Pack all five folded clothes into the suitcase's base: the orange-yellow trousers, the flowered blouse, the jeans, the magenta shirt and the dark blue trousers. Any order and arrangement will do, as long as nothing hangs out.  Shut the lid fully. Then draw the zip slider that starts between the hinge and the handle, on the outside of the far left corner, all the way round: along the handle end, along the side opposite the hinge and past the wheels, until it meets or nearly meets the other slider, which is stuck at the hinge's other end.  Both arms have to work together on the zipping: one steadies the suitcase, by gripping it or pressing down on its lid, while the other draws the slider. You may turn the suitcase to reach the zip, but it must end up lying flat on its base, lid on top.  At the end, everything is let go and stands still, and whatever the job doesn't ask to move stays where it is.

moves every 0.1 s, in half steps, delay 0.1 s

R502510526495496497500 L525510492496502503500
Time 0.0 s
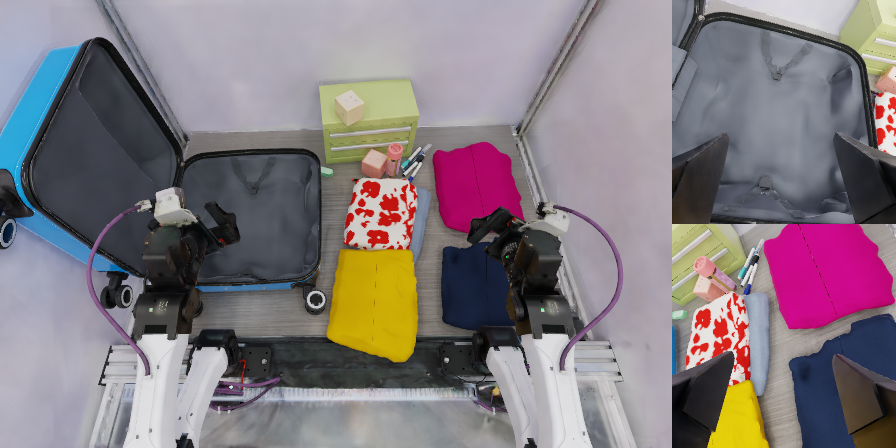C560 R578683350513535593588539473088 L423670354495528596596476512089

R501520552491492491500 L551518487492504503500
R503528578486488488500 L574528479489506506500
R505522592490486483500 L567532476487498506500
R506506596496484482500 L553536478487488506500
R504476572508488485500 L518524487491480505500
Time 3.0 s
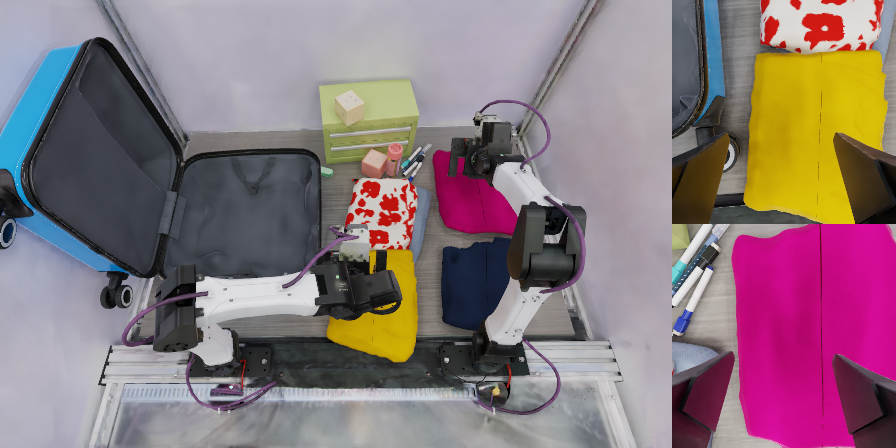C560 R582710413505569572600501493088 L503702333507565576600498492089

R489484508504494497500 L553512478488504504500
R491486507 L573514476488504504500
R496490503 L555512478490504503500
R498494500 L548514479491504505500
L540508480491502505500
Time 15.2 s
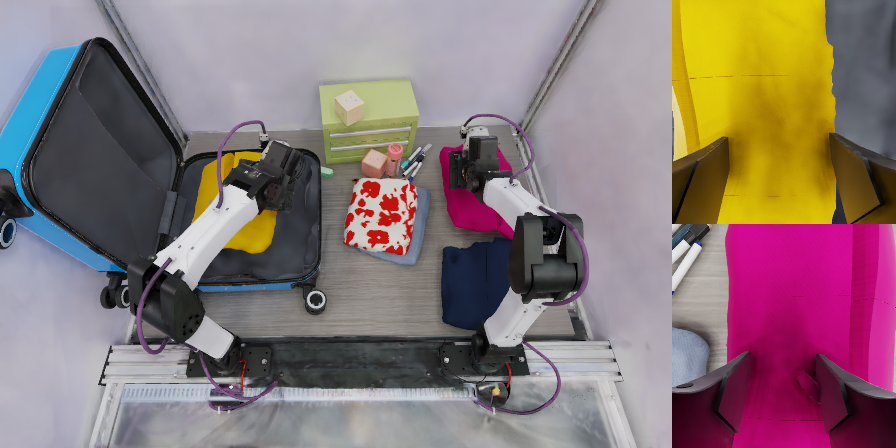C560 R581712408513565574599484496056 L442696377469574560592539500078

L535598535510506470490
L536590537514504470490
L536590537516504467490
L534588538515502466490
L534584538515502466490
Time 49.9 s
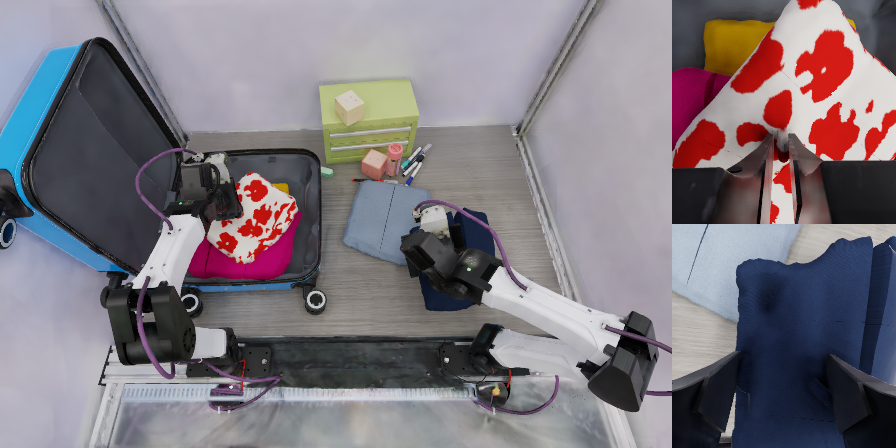C560 R547702345509565576596475510074 L424705382509572569599487502009

L474540475489504524492
L481534482493504519492
L481536482493502519492
L481536480490502518492
L481534480490502516492
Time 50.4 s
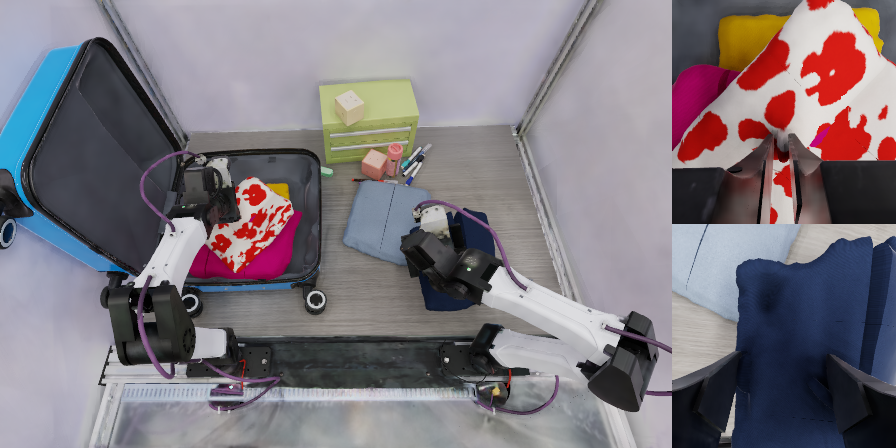C560 R547702345509565576596475510074 L422708382504572569600494501009

L483530478488502514492
L483530478488500512492
L485530478488500512492
L485530478488500512492
L487530478487502510492
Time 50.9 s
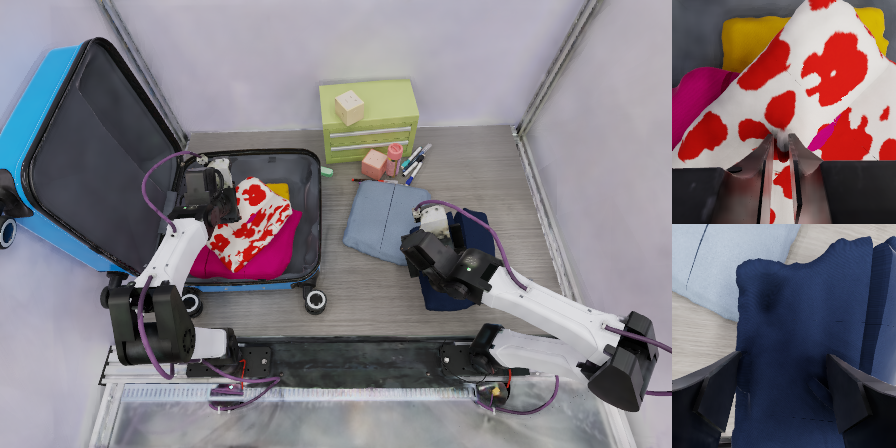C560 R547702345509565576596475510074 L421708382502572569600496500009

L489528477489500508492
L493524479488500504492
L495522480488500502492
L499522482488500500492
L501520482488500498492
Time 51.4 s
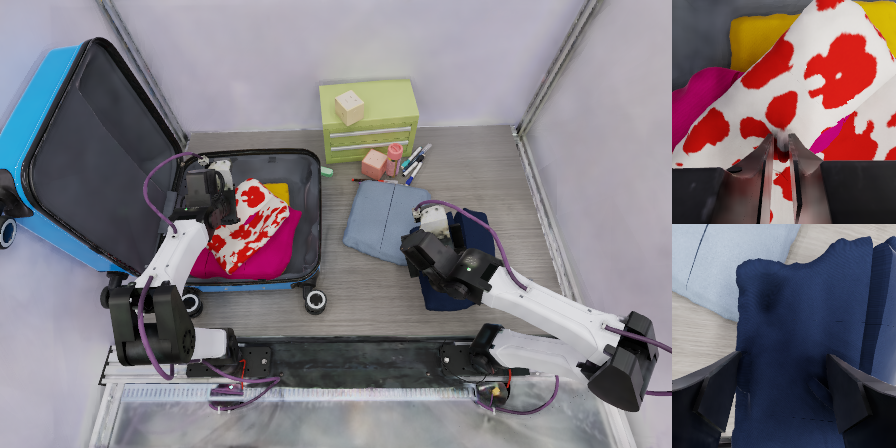C560 R547702345509565576596475510074 L420709382500572569600501500009

L501520482490500497492
L502518486490500497492
L504516487492500497492
L504516487492500497492
L504514487491500495492
L505514489491500495492
L505514489493500495492
L505514489493500495492
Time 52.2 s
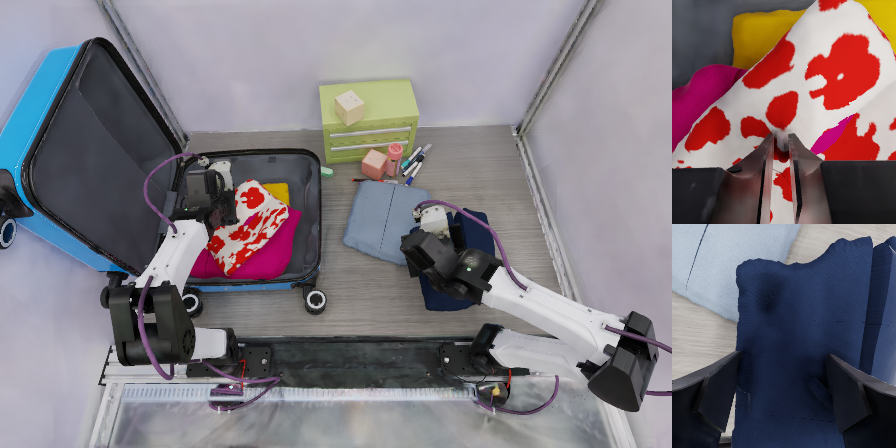C560 R547702345509565576596475510074 L419709381498573568600502500009

L507512489493500495492
L507512491493500495492
L507510493493500495492
L507510493495500495492
L507508495495500495492
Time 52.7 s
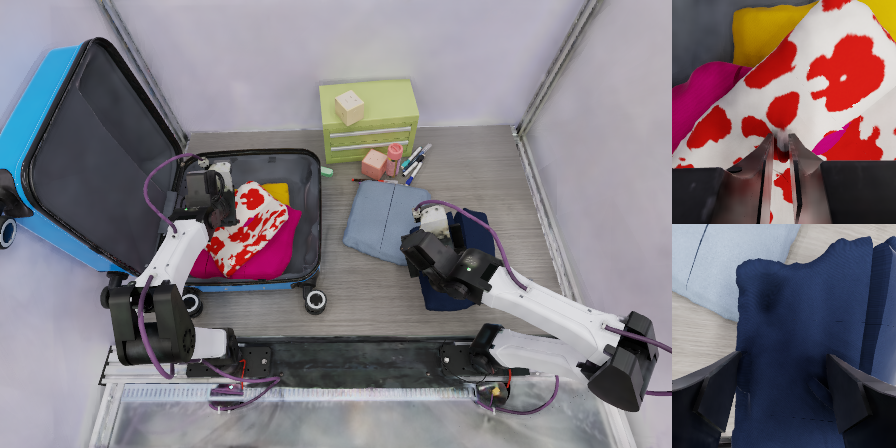C560 R547702345509565576596475510074 L419710380498574567600502501009

L507506495
L507506495
L509506495
L509504495
L508504497
L508504497
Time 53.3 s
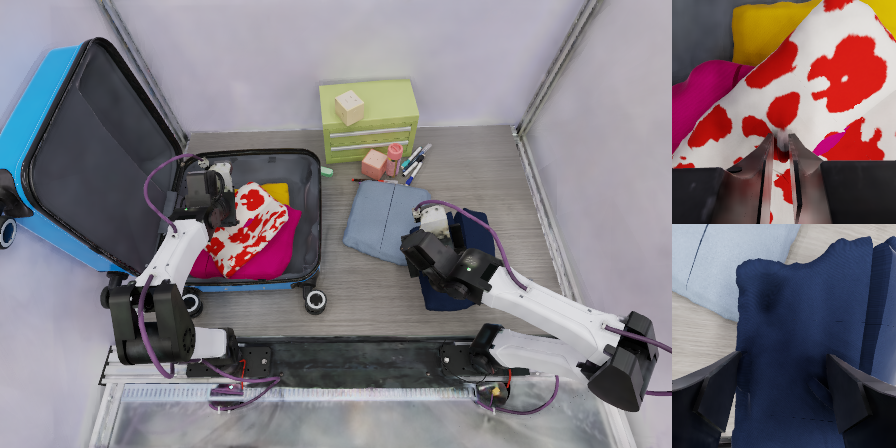C560 R547702345509565576596475510074 L419710380498574567600502501009

L508504497
L508502497
L508504497
L508502497
L510502499
L508498515
L508494531
L508488543
L510482553
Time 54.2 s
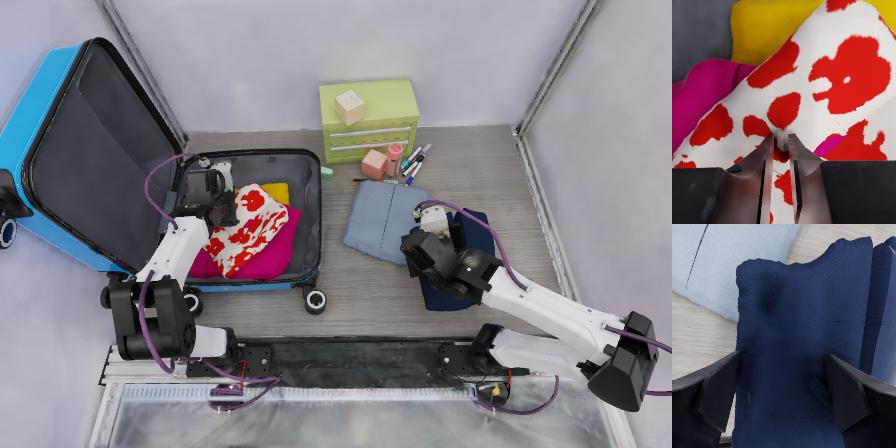C560 R547702345509565576596475510074 L419712381498578563600502501009

L511478547507502495528
L512474545514502496528
L514470540518502496524
L521468537519504491500
L521466537519504491500
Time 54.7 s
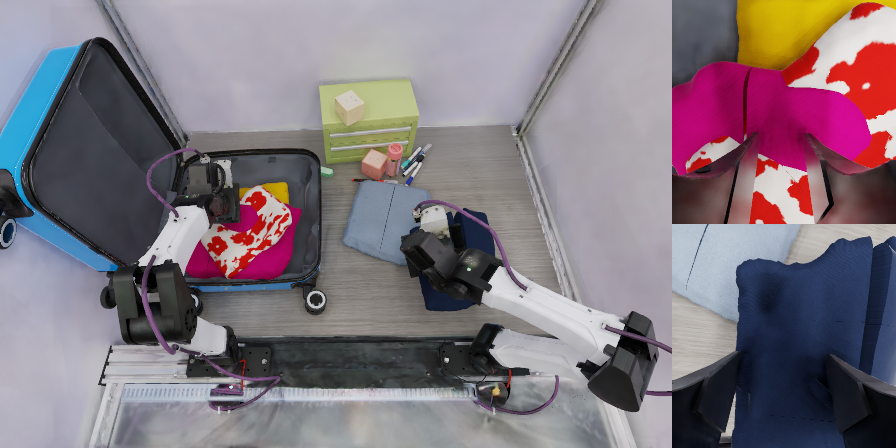C560 R547702345509565576596475510074 L417714382495580559600504503036

L521466537519504491500
L521468535517504492500
R474486504502492498490 L521454535517504492500
R447472508501482494490 L519442534517504494500
R421458511501474494490 L512432529516502496500
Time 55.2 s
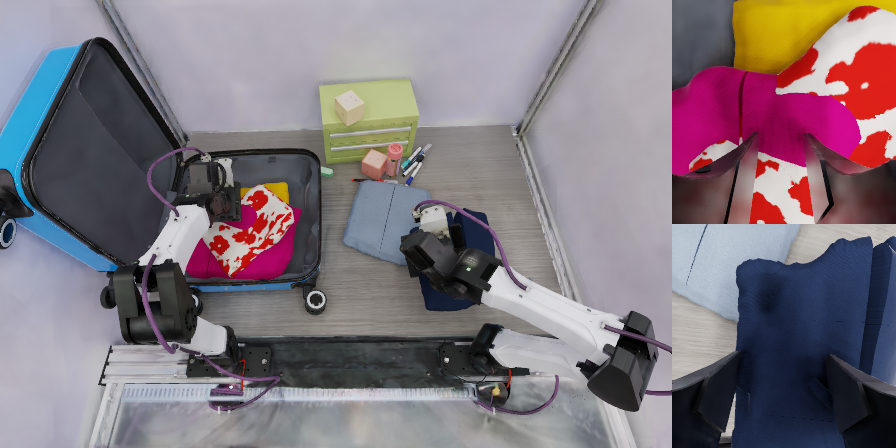C560 R546703345509566575596474512074 L419712384498579561600502501036

R427454510506476497490 L503436520514500498500
R427450510506476497490 L496432517512498498500
R426454508505474495490 L494428513510498501500
R413448512505470491490 L491420511510496501500
R427456510505474493490 L490428512512496502500
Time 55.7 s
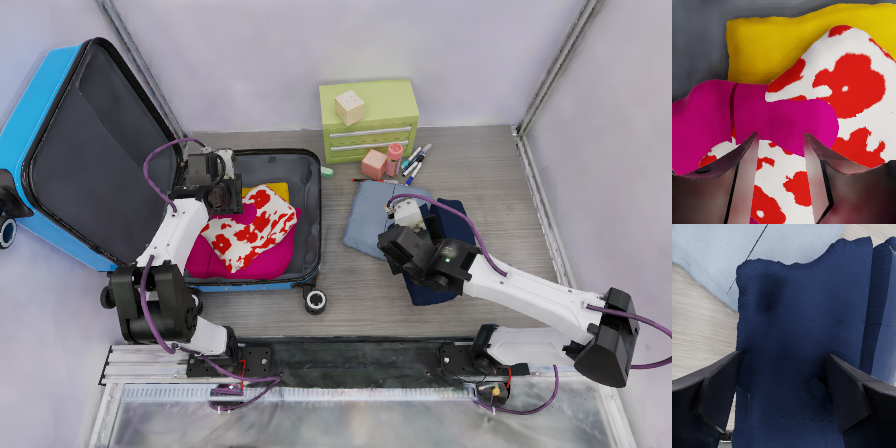C560 R529695347499565576591470527074 L421704386501579562600499499036

R426458508505472493490 L491428493512494502500
R424460507503470493490 L491424477514494502500
R408456509503466493490 L489406467519492503500
R420460505503470495490 L488402475523492505500
R418466504504468499490 L485398466525490505500
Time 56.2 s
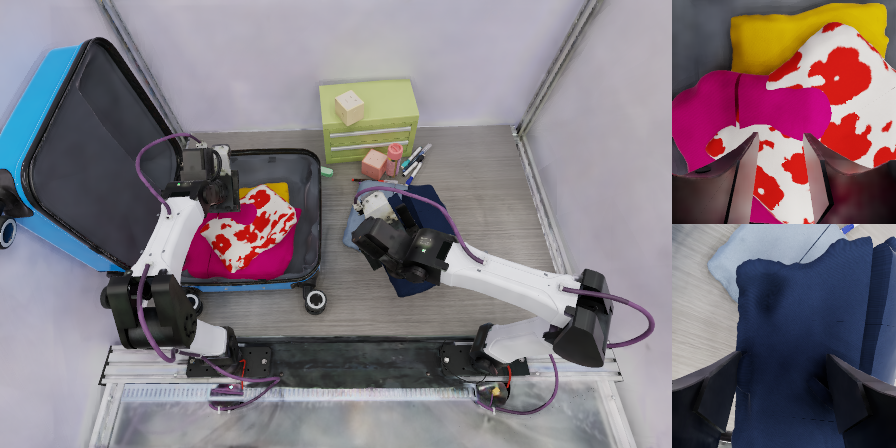C560 R518690350492565576586465539074 L421698381501578562600499500036

R411470502505464503490 L479402454525488507500
R394466507505460507490 L473404439523486507500
R378466509506456513490 L467408426525486507540
R372466510506454515490 L462422417521484507540
R372466510508454517490 L457440413517484508540
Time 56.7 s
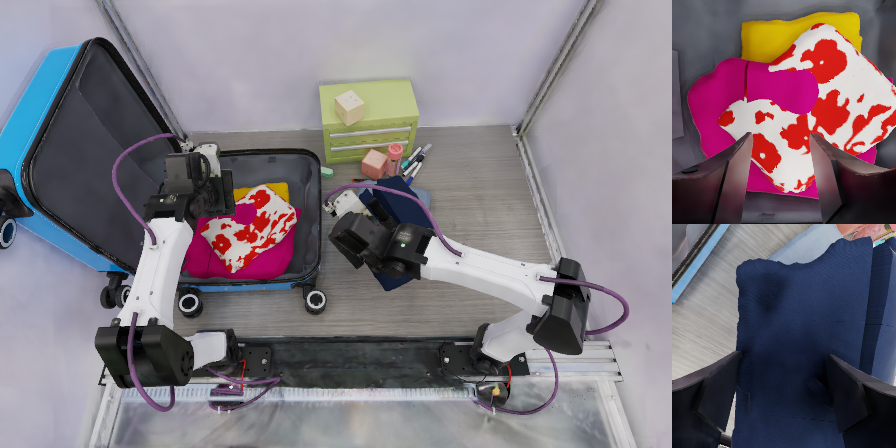C560 R504689351480565573576464553074 L421684371500570571600498502074

R370466508508452517490 L455454409515484506514
R366464509509452519490 L457460409513484506510
R364462507509450521490 L459460407513486508500
R360458508509450523490 L465456408515488508500
R359456506510450525490 L465458410513492508500
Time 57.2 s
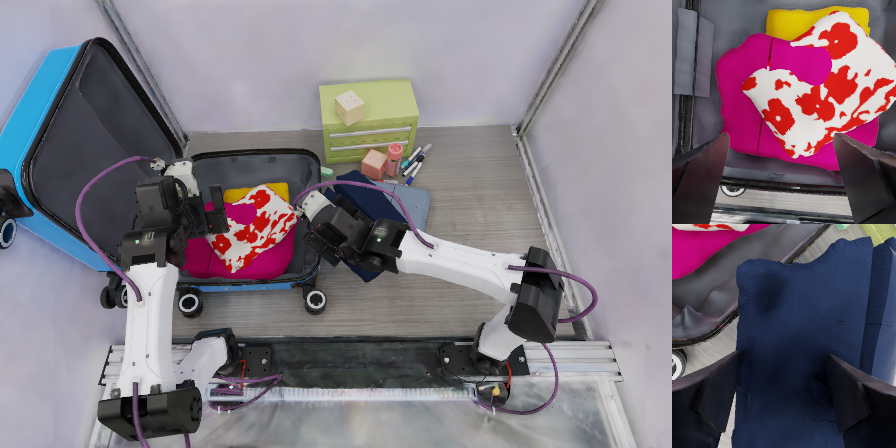C560 R487690354463565567563465569074 L415676355493564576599498511088

R359452504510450525490 L467462410513492508500
R359450504512450527490 L471464411511494507500
R359448502512450527490 L476460415513496508500
R359446502512448527490 L480454416515500508500
R357444502512448527490 L488450431516504510500
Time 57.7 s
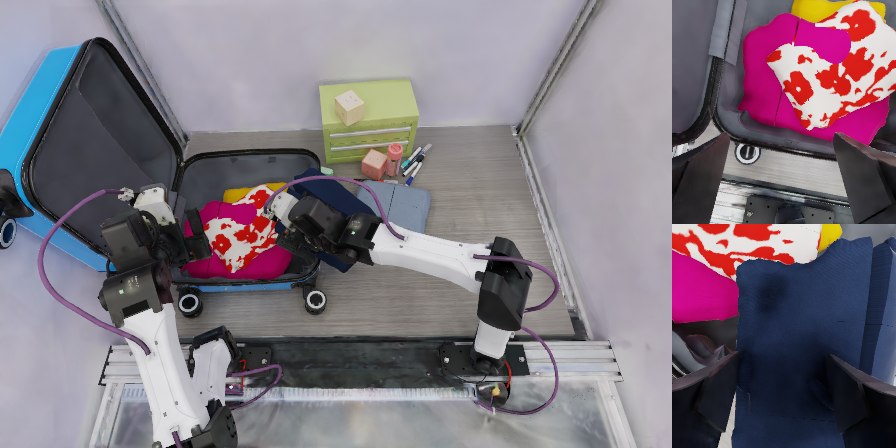C560 R468692357447563556547467582074 L408671338485560578598497521088

R357440502512448529490 L498454446514508510500
R361438501512448529490 L513462460512516510500
R363436501510448529490 L516470473512518510500
R365436501510450529490 L516474488510516513500
R369436502510450529490 L520480499508518513500
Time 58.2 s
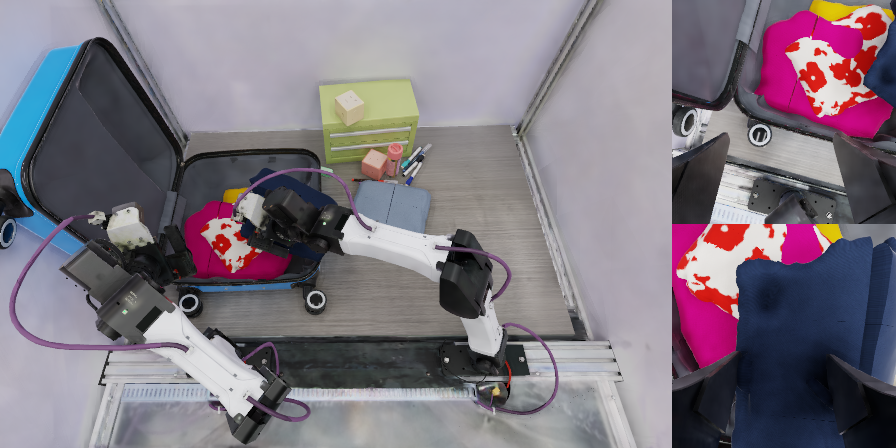C560 R447691359431559542528469591074 L405667329482557580597495525088

R377448499510448527490 L516480502508514513500
R383458498508446525490 L506480499508508513500
R402462494505452523490 L502480500506504513500
R437484495493466521490 L502482498506502511500
R468500490482478517490 L500484498505500509500
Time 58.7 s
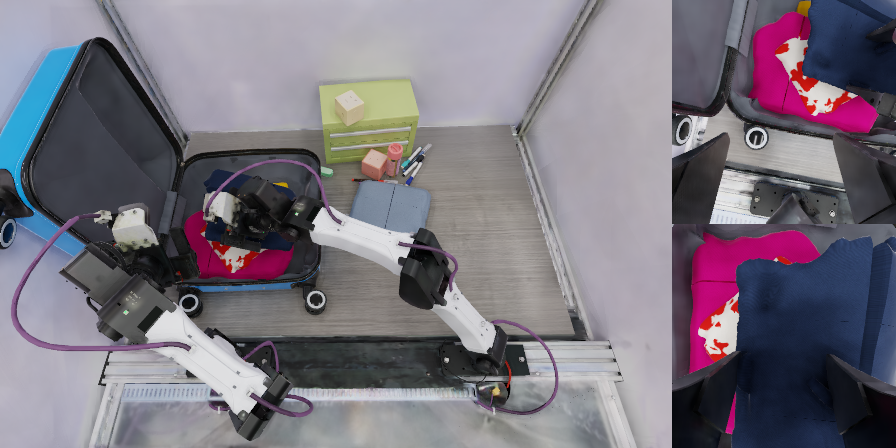C560 R429694360420555525510470595074 L407666330486555582598497518088

R482504490478484517490 L496490499503500508500
R483494492480488519490 L496496501
R480498491476490519490 L496498501
R478502489475490520490 L496498501
R476504487475490520490 L496498501
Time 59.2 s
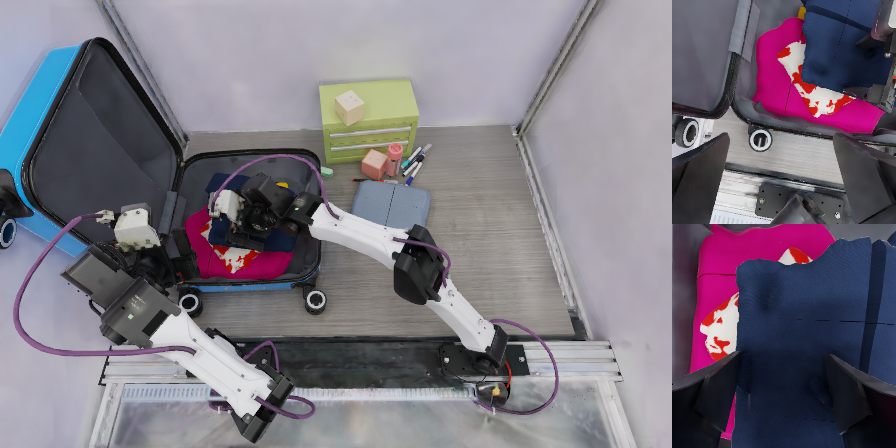C560 R430699361420557518508481598074 L407665329485554583598500517088

R476502487476490519490
R476500487478490519490
R476492485482490519490
R476496485482490517490
R477500483480490517490
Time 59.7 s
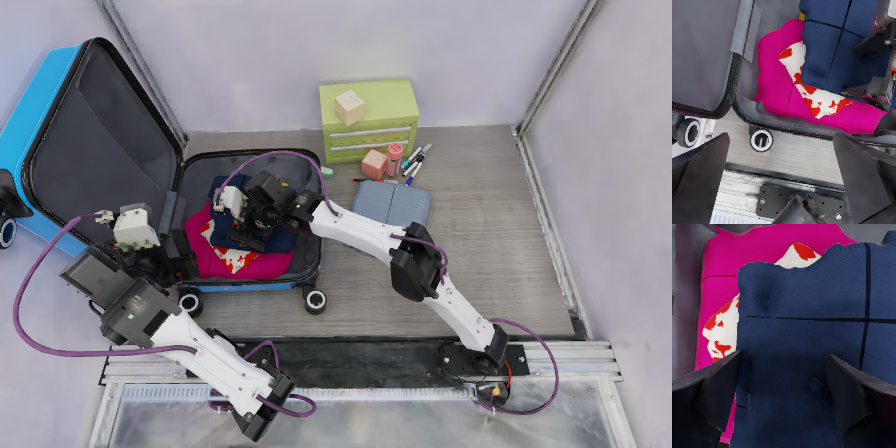C560 R430702362419557513509490599074 L407664329485553583598501518088

R477504483480490515490
R480504485480490515490
R479504483484490512490
R481502482486490512490
R483500482487490510490
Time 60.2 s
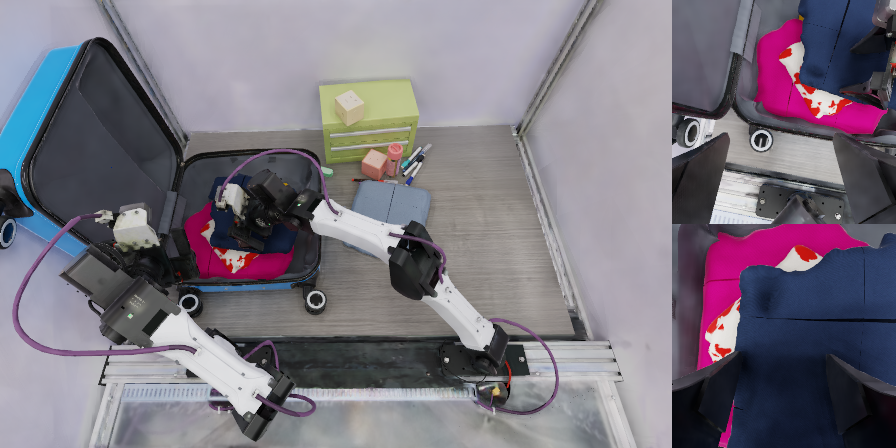C560 R430703362417555511510494599074 L407664329485554583598500518088

R483500480487490510490
R483500480487490510490
R483500480487490510490
R485500482489490510490
R487500482491492507490
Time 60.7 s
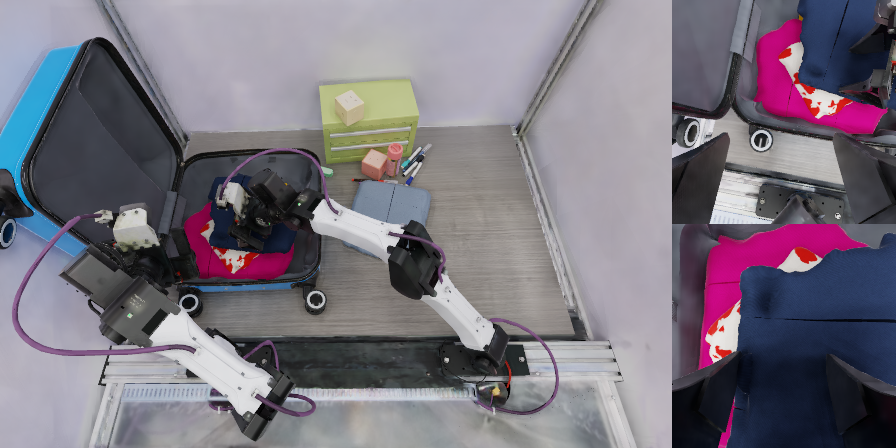C560 R429703363416553509509498600074 L407664329485554583598500518088

R492500485495492505490
R494500485496494503490
R496500486
R496500488
R499502492
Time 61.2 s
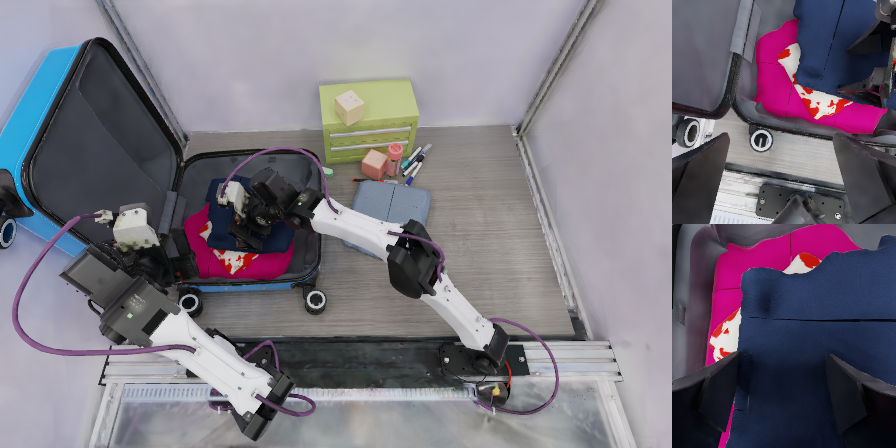C560 R428703362414551506507500600074 L407664329485554583598500518088

R499502494
R499502496
R499502496
R499502496
R499502496
R499502496
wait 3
R502502500502500498515
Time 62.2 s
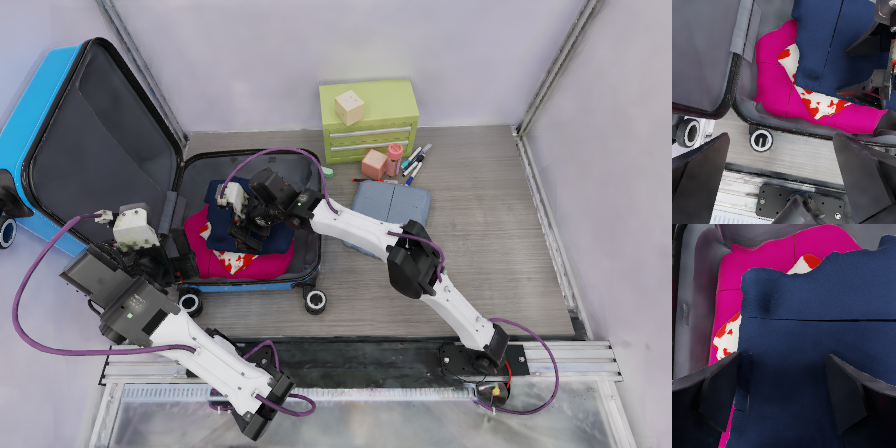C560 R428703361414551505506501600074 L407664329485554583598500518088

R502502502502502498515
R503502504502502498515
R505502507
R508502511
R508502513
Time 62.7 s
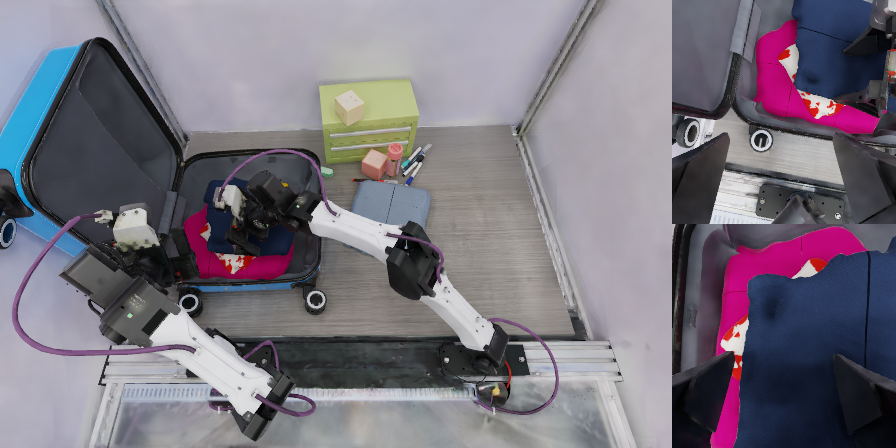C560 R427703359414551504505501600087 L407664329485554583598500518088

R508502513
R508478511
R506456511
R505432509502502502500
R503414510503500506500
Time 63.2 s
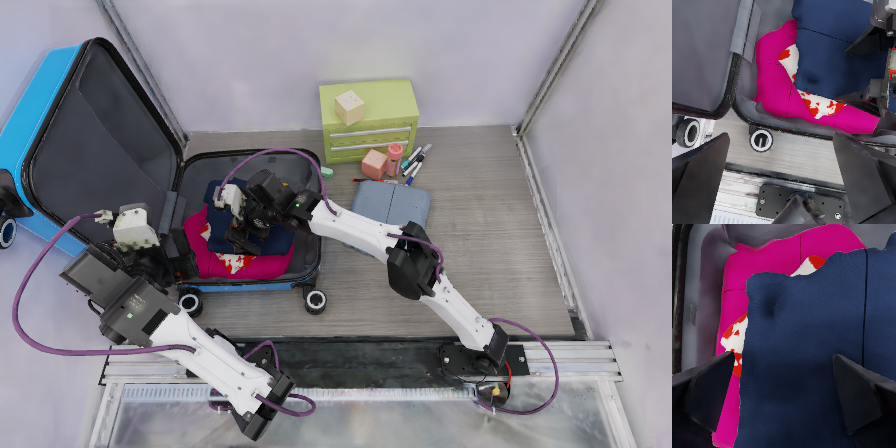C560 R427699360415552505506500600087 L407664329485554583598500518088

R517420508501510504500
R529434506498520500500
R549440507495534495500
R566414507495544497500
R579386513498552502500
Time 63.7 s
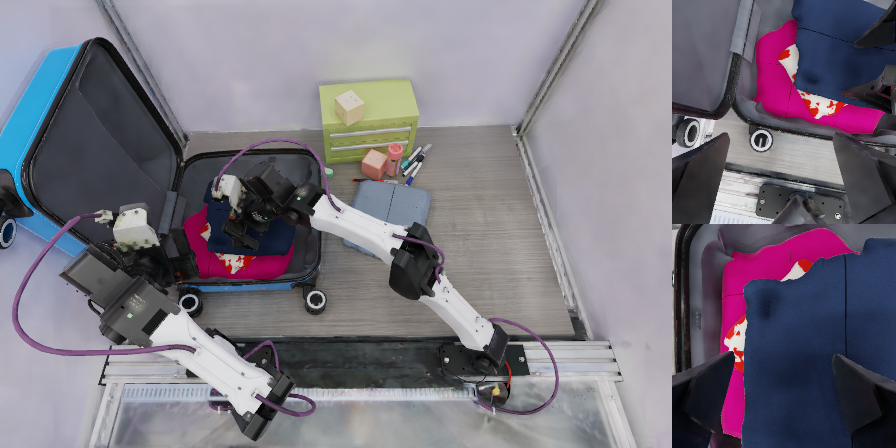C560 R431697361419557513517503598087 L407664329485554583598500518088

R583374519501554508500
R591396528501556510500
R592430537501556508500
R570454539503544508500
R567460547503546508500
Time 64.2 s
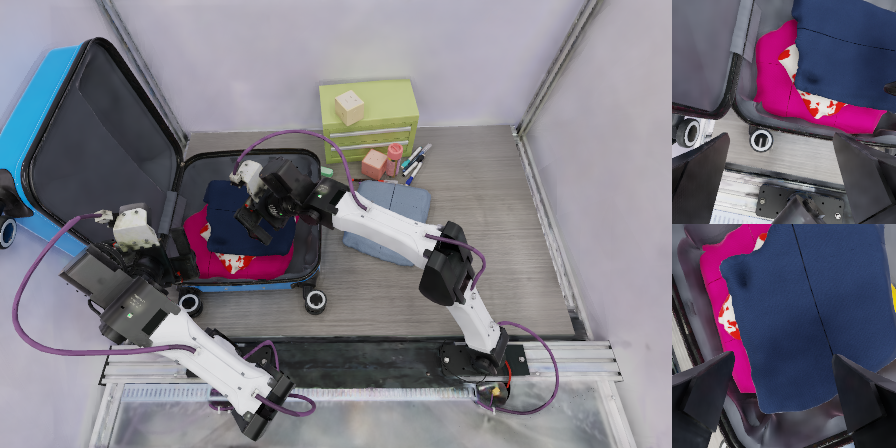C560 R447687362427560533544504590087 L407664329485554583598500518088

R573458556505548509500
R565450547506542511500
R573440548508544511500
R576434552508546513500
R565440543508540513500
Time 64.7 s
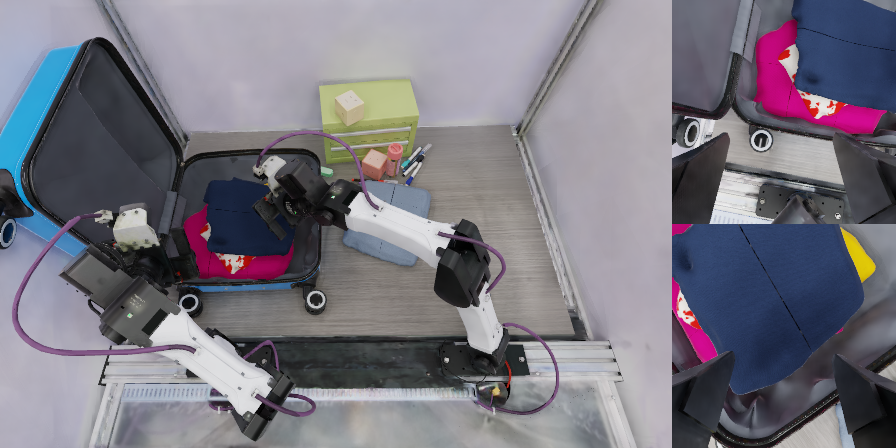C560 R460690369440564549565503576087 L407664329485554583598500518088

R573450546508544511500
R580456549507546509500
R566458541507540509500
R573460546507544509500
R579464547507548507500
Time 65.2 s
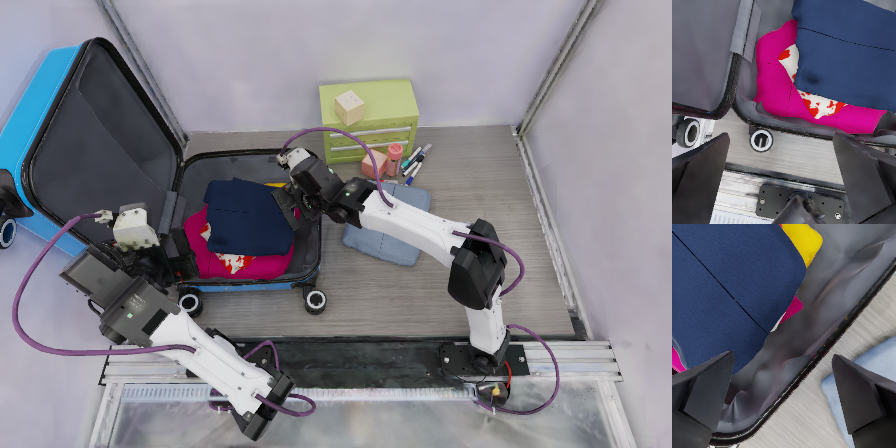C560 R470691375452565559579503561087 L407664329485554583598500518088

R570464537507540507500
R576472540507544505500
R585478541505548505500
R571478532505540505500
R580486535505544503500
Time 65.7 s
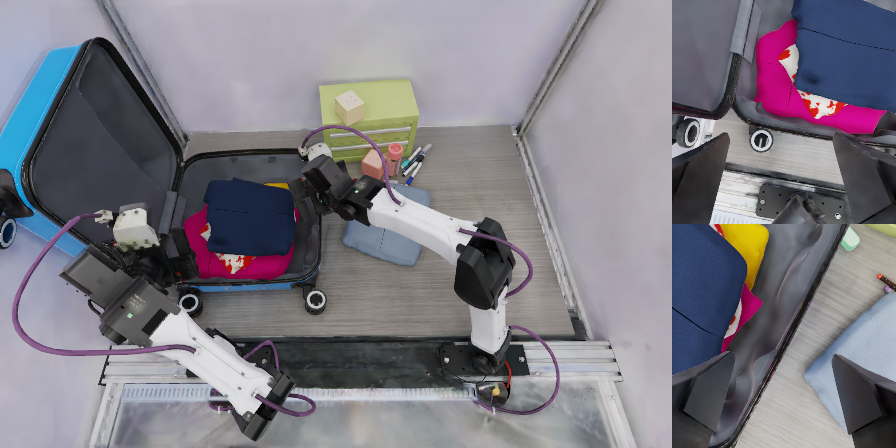C560 R481694381467566568591503541087 L407664329485554583598500518088

R584492537504548501500
R571486528506540501500
R577494532504544501500
R581502533504548501500
R572502526504542501500
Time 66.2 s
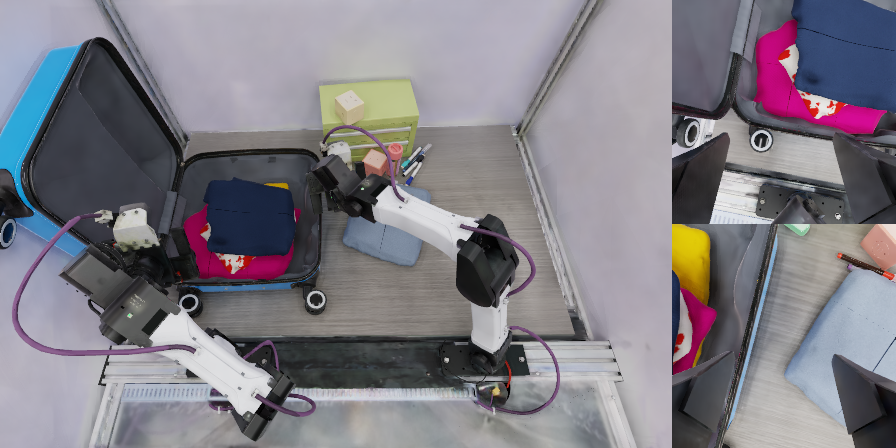C560 R491699385483567572598502521087 L407664329485554583598500518088

R579510529504546499500
R577514530504544497500
R571512528504540497500
R568518527501540496500
R564524523499536494500
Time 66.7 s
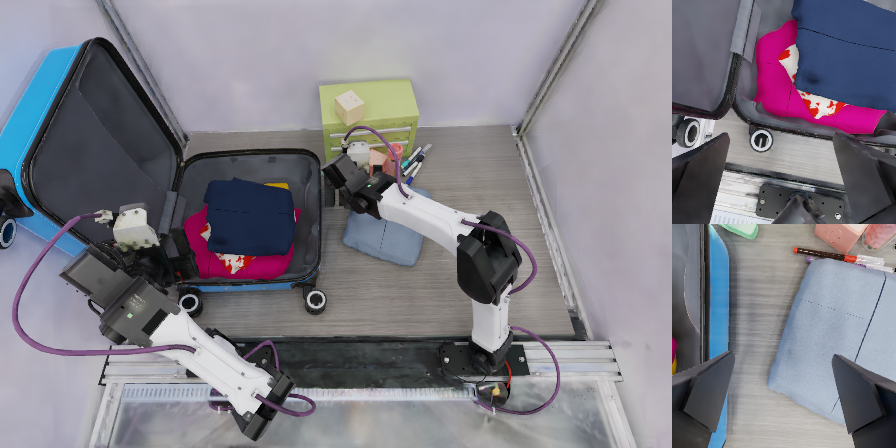C560 R502703390500567574600503497087 L407664329485554583598500518088

R557528520499532492500
R553526517499528492500
R547518516501526492500
R538510511501520494500
R536510511501518494500
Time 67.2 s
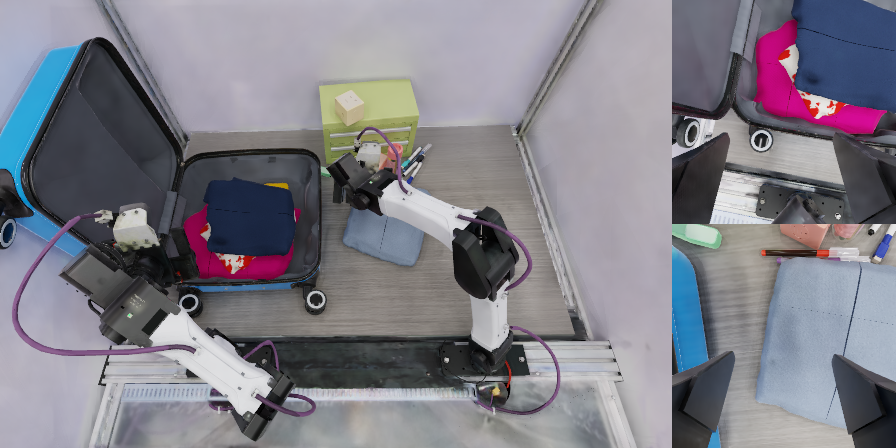C560 R507707392509569572599502486087 L407664329485554583598500518088

R536508511501516494500
R538510513501518492500
R540512513501518492500
R538514511501518492500
R534508509501514492500
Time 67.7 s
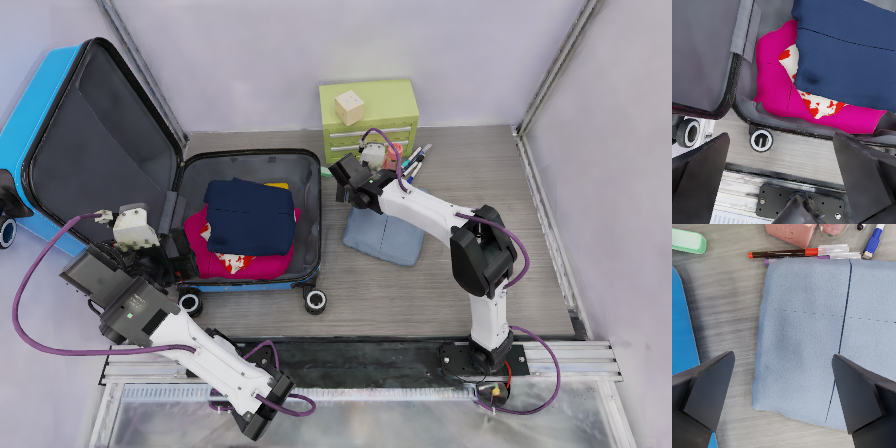C560 R510709393513569571598502481087 L407664329485554583598500518088

R529502508501512492500
R527500506501510492500
R525500507501510492500
R523498507503508493500
R521496509503508493500
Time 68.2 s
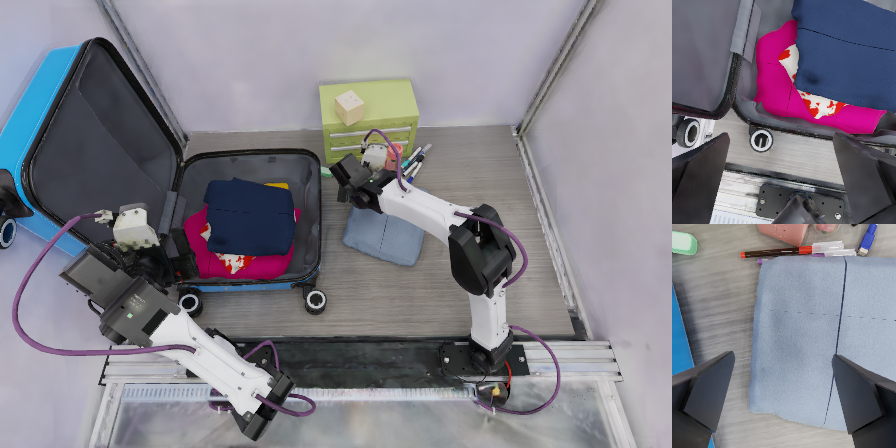C560 R511710393515569571598500478087 L407664329485554583598500518088

R519494507503508493500
R513496504501506496500
R505496503
R499494504
R497490505
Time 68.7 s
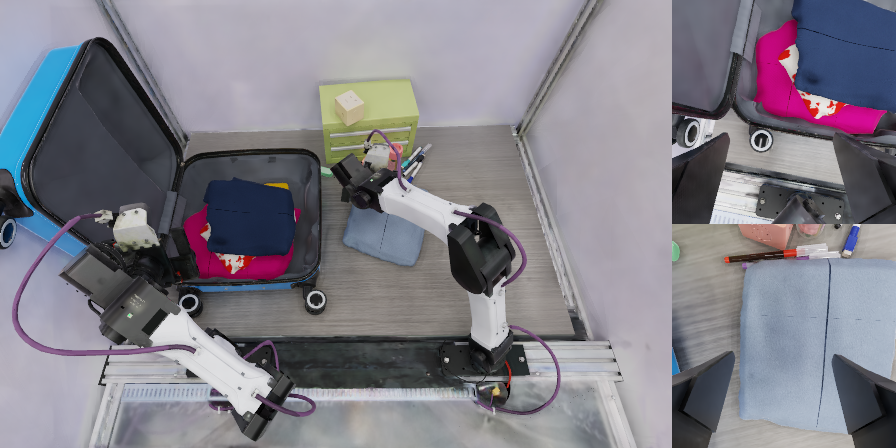C560 R514710394520568570597497475087 L407664329485554583598500518088

R497490505
R496494503
R496496501
hold
hold
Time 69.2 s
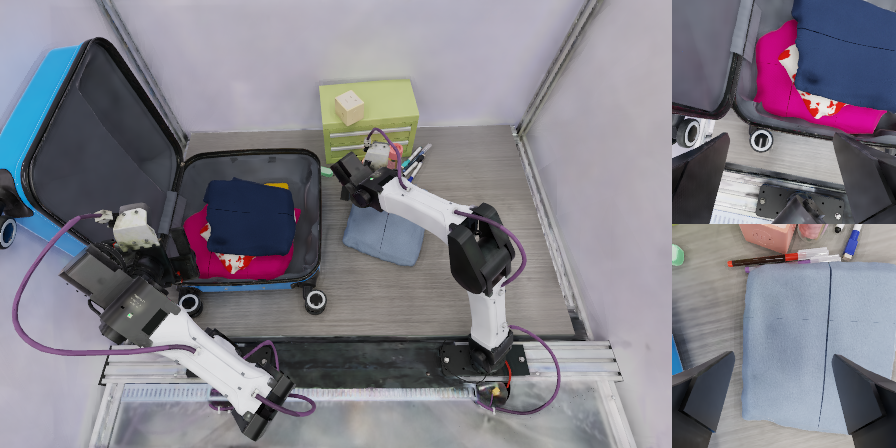C560 R514709394520568571597498475087 L407664329485554583598500518088

hold
R496528501500502500500
R494554503500506500500
R495584505500508500500
R497608505500510500500
R500588500500508498500
R498580500
R496572503
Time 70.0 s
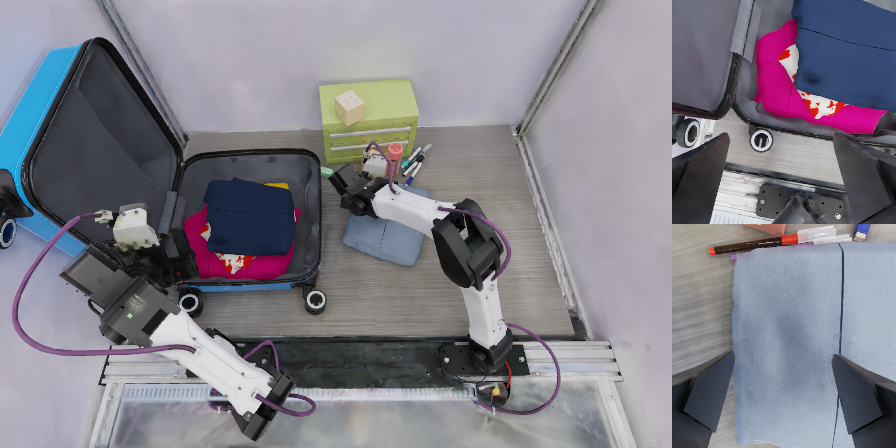C560 R513723395524569568595497470087 L407664329485554583598500518088

R498572500
R500574498
R498552498
R498530498
R497524494500498502460
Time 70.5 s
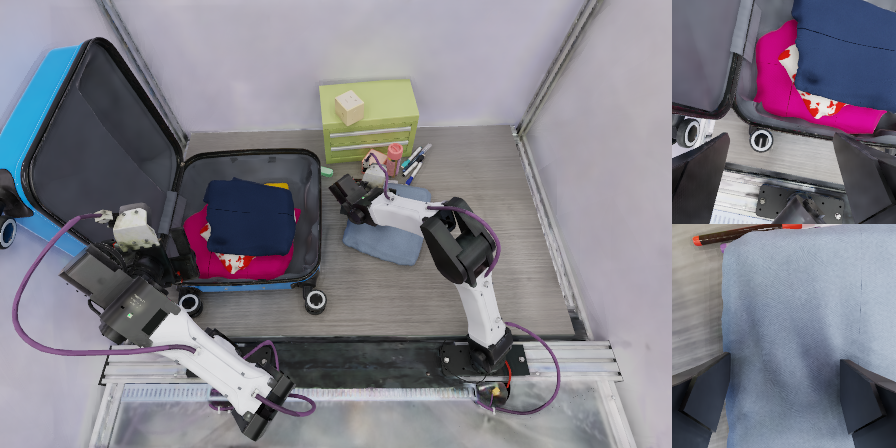C560 R513731396524567570595499469087 L407664329485554583598500518088

R501526490498498500460
R504528487496498499460
R504526487496498499460
R504524487495498497460
R504522485493498497460
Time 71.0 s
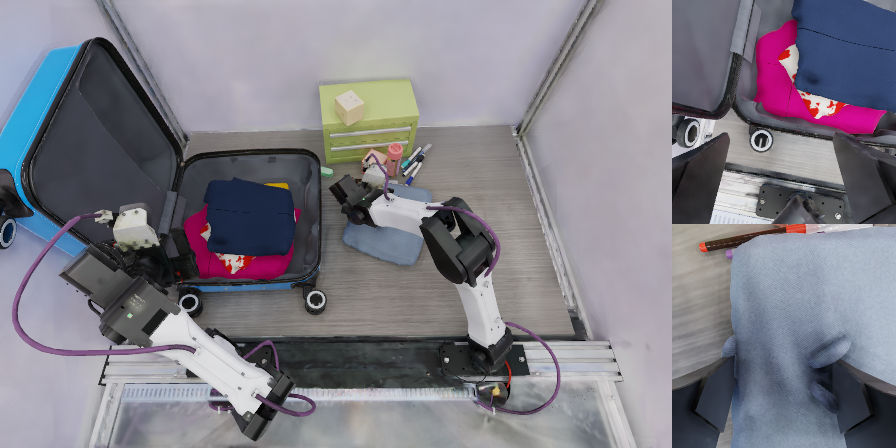C560 R513731397523566572595501469076 L407664329485554583598500518088

R497494478491496491490
R492464469488496486490
R492458469488496484490
R488432469489496479490
R486412476493498477490
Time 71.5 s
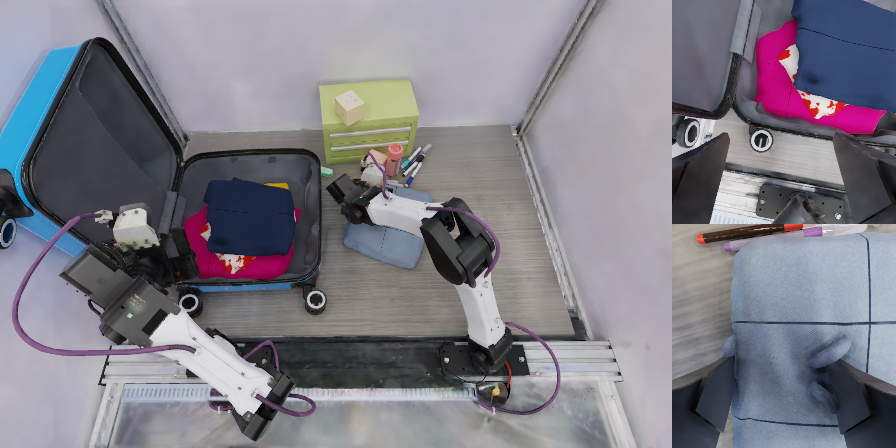C560 R512729394526569568595494470076 L407664329485554583598500518088

R486386486496498474490
R493394493501500478490
R501390490507498475490
R510390484510496472490
R510380484514494468490
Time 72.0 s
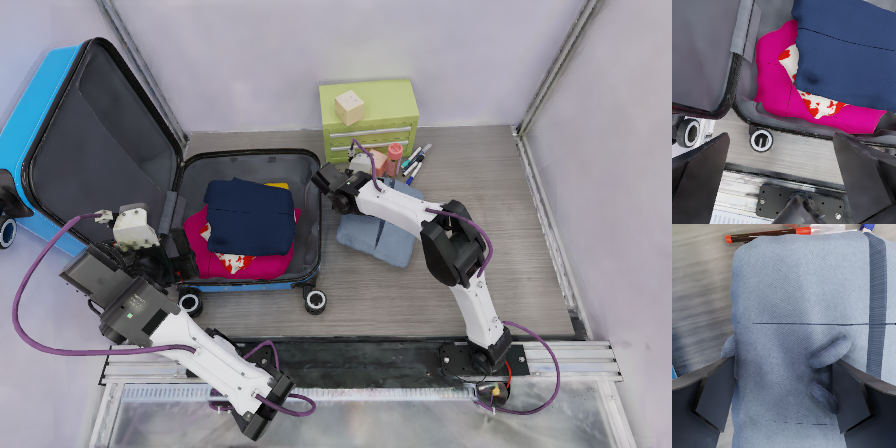C560 R508715392530569566595485472076 L407664329485554583598500518088

R507388491514494474490
R505380493516492473490
R507376495518490471490
R509370493518490469490
R507380495518490471490
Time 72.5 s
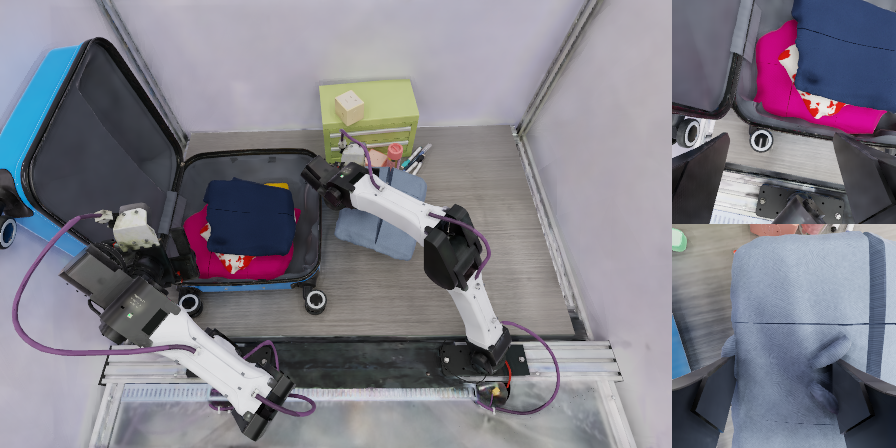C560 R505700391531563571595481476076 L407664329485554583598500518088

R505392491518492471490
R505408489516492469490
R505418489514492470490
R505422489514492474490
R509422489515494476490
